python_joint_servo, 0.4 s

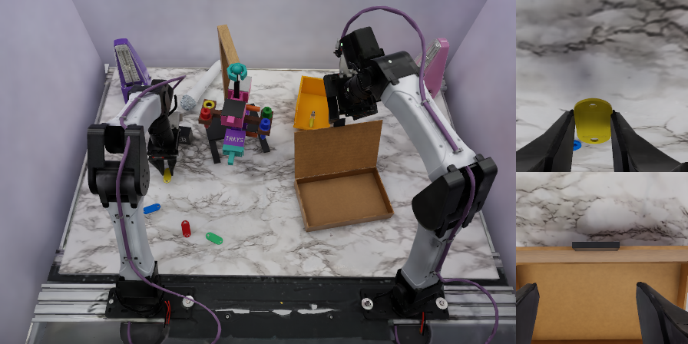R joints 22 107 114 -68 6 10, 398 -156 221, 48 9 -87, 18 -98 0, 55. L joints -1 120 92 -64 1 -1, 350 299 37, -5 -1 -100, 0 -100 1, 20. Camera -175 60 936, 50 -1 -87, 0 -100 1
right.servo_j([0.380, 1.870, 1.992, -1.182, 0.107, 0.170])
right.gripper.move(0.055)
left.servo_j([-0.011, 2.086, 1.603, -1.120, 0.022, -0.020])
left.gripper.move(0.020)

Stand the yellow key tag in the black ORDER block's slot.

right.servo_j([0.375, 1.899, 2.003, -1.191, 0.107, 0.165])
right.gripper.move(0.056)
left.servo_j([-0.011, 2.048, 1.637, -1.151, 0.024, -0.019])
left.gripper.move(0.009)
